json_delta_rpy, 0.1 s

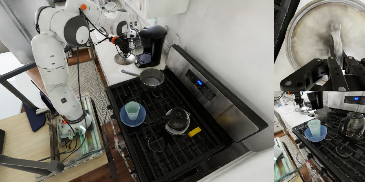R 476 349 183, -2 1 -100, -44 90 2, 12. Camera 183 -535 867, 26 57 -78, 91 -41 0

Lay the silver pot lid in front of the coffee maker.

{"arm": {"position": {"x": -6.7, "y": 1.6, "z": -22.1}, "rotation": {"roll": 0.1, "pitch": 0.0, "yaw": -0.3}, "grip": 0.00}}
